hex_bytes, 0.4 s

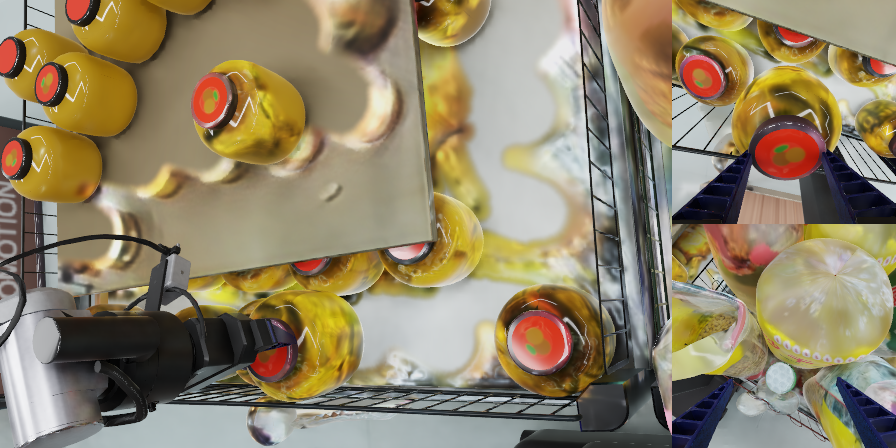R 270 444 -7, -32 82 48, 83 -1 56, 103. L -484 605 -72, 0 100 1, 91 -1 40, 69. Camera 1547, -54 84 10, 84 54 0

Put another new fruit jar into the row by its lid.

8008008008008008000007FB7F4BEB8037F87FE7AE
